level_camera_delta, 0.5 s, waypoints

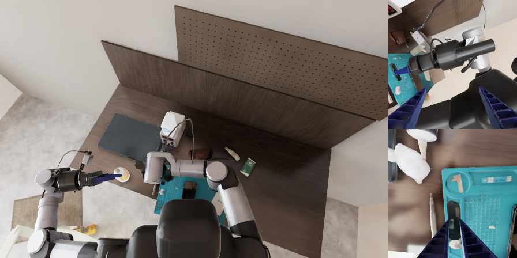R -143 1173 261, 3 99 14, 99 0 -17, 19. L -325 975 224, 99 -4 15, 1 -94 -34, 85. Camera 1216, 1 91 42, 100 -1 0

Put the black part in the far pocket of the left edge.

R501524502501500500513 L500500500500500500501
